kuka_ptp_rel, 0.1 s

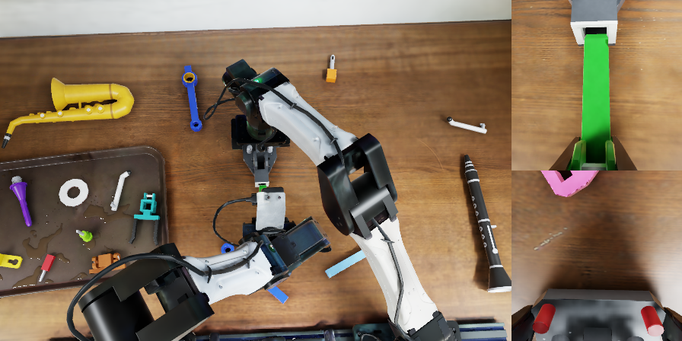R joints 32 145 123 -66 2 33, 429 11 16, 5 0 -100, 2 -100 0, 77. L joints -61 102 46 -13 -36 -54, 248 6 26, 63 5 -77, 3 -100 -4, 19. Camera 27 35 890, 36 -1 -93, -4 -100 0

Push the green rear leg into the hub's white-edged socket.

R: GRIP(63.9)
L: PTP_REL {A1 0.15, A2 0.11, A3 0.01, A4 0.10, A5 -0.04, A6 0.12}
L: GRIP(5.3)
